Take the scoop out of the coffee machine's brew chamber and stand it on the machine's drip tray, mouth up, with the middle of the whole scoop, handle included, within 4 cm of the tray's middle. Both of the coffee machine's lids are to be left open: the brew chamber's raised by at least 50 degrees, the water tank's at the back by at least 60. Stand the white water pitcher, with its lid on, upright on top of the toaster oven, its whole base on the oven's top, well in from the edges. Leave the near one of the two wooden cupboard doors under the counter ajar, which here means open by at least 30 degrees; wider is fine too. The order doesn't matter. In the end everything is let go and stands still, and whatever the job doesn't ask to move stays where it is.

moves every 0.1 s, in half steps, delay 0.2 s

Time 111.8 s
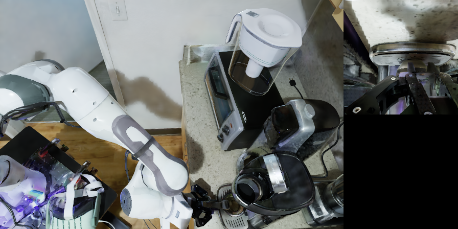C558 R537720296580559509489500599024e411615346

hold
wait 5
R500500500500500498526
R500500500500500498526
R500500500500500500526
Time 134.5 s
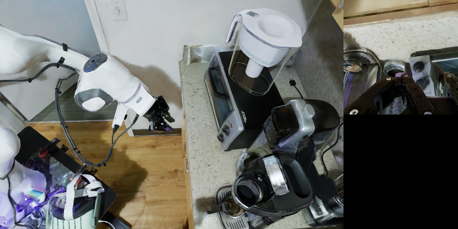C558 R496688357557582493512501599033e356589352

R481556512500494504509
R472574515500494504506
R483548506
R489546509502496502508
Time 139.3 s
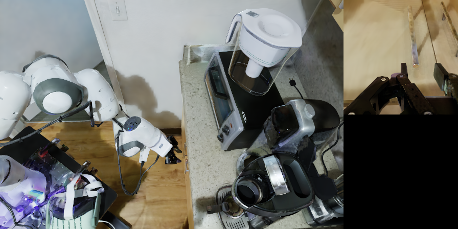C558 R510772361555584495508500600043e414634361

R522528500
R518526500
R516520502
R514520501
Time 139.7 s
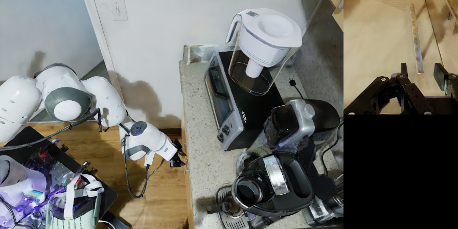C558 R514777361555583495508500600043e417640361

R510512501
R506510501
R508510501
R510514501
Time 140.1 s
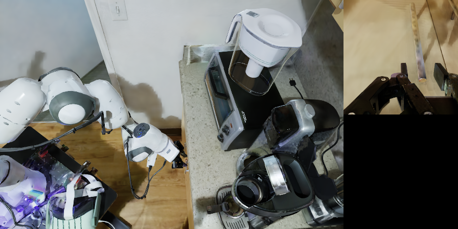C558 R515779361555583495508500600043e418643360

R510516499
R510514501
R506510501
R504504500500502500460
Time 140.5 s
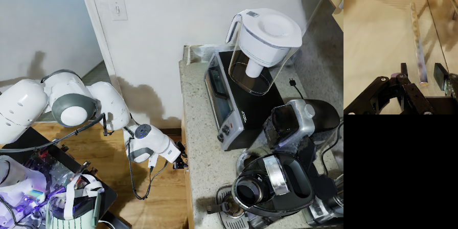C558 R517782360555583495508500600043e419645360

R502502502500502502460
R502500502498500502460
R502500500498500500471
R500500498500500500481
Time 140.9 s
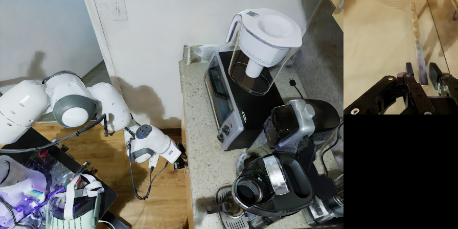C558 R517783361554584495509500600019e419646360

R498502498500500500488
R498502498500500500488
R498502498500500500488
hold
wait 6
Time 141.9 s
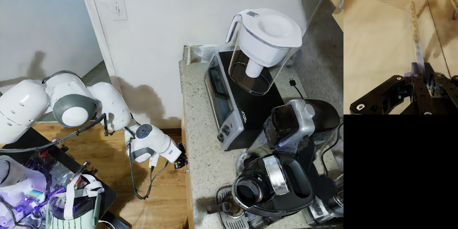C558 R517782361555584495508500600013e419645360

hold
R470502495500498504490
R443502491499494508490
R421502486501494512490
R425502485501494512490
R431500483501494510490
R431500483501494510490
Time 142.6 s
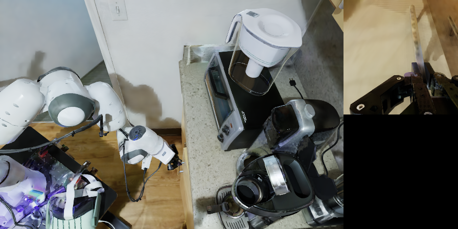C558 R503783358549587498503501600013e419639357

R432500479501494510490
R434500480501494510490
R436500478501492510490
R434500476501492510490
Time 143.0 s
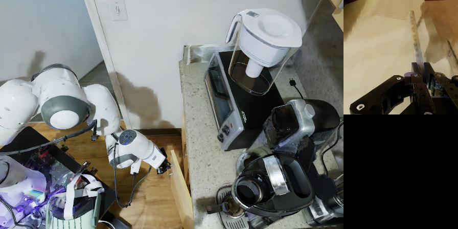C558 R489783353543590500499501600013e419632351

R436498474501494510490
R438498472501494510490
R446498475499494508490
R456498480501494508490
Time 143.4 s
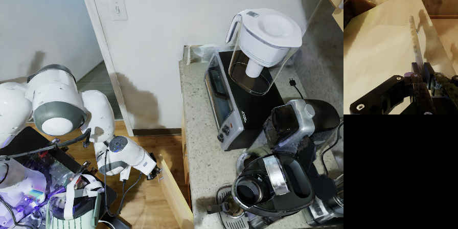C558 R476783346536593501494501600013e420628345

R465498487501496506490
R480498496
R482498498500498502490
R484498498500498502490
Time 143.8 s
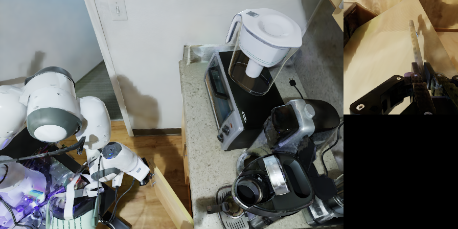C558 R470783342533595502492501600013e420626341

R478498496500496504490
R482498498
R484498500
R486498503502498502490
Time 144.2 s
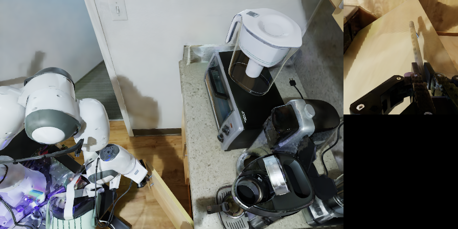C558 R468783339531595502490501600013e420625339

R484498500
R482498500502498504490
R487498505
R493498509
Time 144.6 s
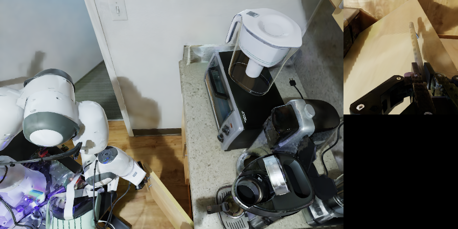C558 R466783337530595502489501599013e420625338

R497498514
R497498514
R497498514
R497498512
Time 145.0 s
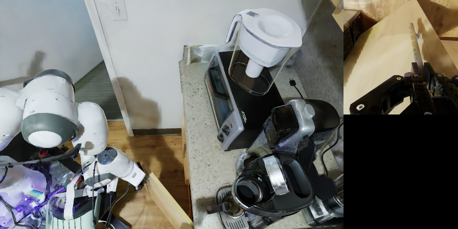C558 R465783337530595502490501599013e420624337

R497498512
R497498512
R497498512
R497498512
R497498512
R497498512
R497498512
R497498512500498500523
R497498512500498500523
R497498512502498500522
R504496504500500500513
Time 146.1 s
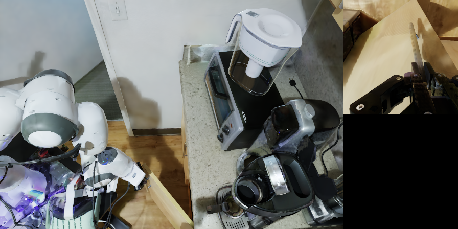C558 R464783338529596503489501599023e420624337

R504496496
hold
hold
hold
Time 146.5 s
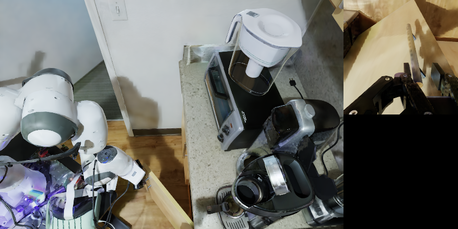C558 R465783339529596503488500599036e419624338

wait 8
R494478499
R486454499
R480432498
R478432498
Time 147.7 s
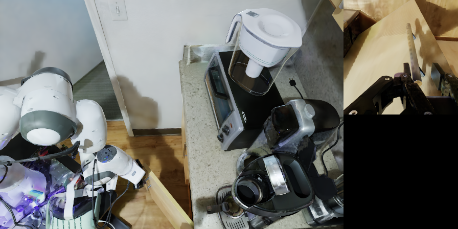C558 R464779339530595503489500599036e417620337

R482422502
R481408506
R481396508
R479400506
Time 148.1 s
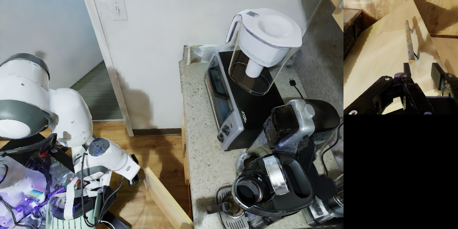C558 R461759340530595503489500599036e402603334

R486446503
R492486501
R500510496
R504504498
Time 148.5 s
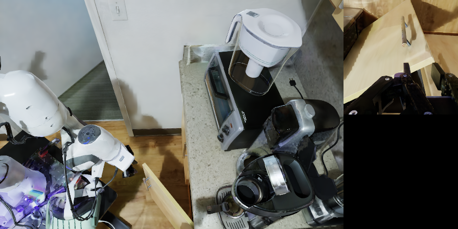C558 R458749341529596503489501599036e391593331

hold
hold
hold
hold
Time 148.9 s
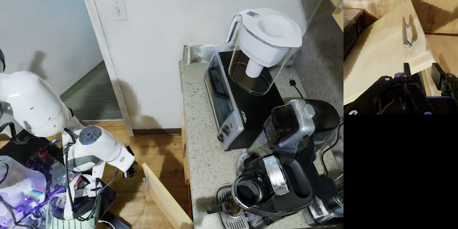C558 R459749340529596503489501599036e392594331

hold
hold
hold
hold
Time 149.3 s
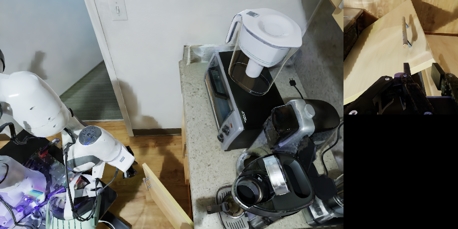C558 R459749340529596503489501599036e392594331

hold
hold
hold
hold
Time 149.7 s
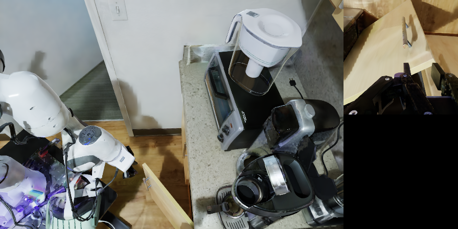C558 R459749340529596503489501599036e392594331

hold
hold
hold
hold
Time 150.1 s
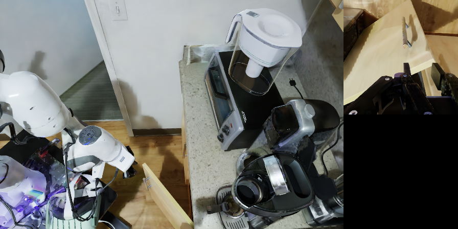C558 R459749340529596503489501599036e392594331

done
